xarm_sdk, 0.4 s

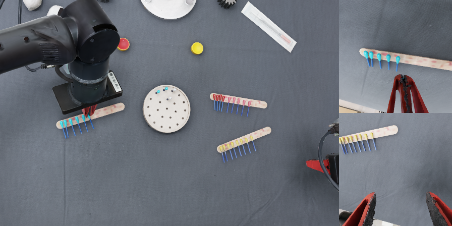R 256 -262 126, 7 19 -98, 15 -97 -18, 49. L 368 182 45, -37 0 -93, 32 -94 -13, 4. Camera 300 191 719, 9 -24 -97, -3 -97 24
right.set_servo_cartesian([255.8, -262.4, 126.4, -169.8, -5.2, 7.6])
right.set_gripper_position(423)
left.set_servo_cartesian([367.8, 182.3, 44.9, -172.1, 20.0, 21.7])
left.set_gripper_position(37)

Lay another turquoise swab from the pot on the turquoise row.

right.set_servo_cartesian([255.8, -262.4, 126.4, -169.9, -5.2, 7.5])
right.set_gripper_position(431)
left.set_servo_cartesian([366.9, 181.0, 40.3, -171.9, 20.4, 21.5])
left.set_gripper_position(0)
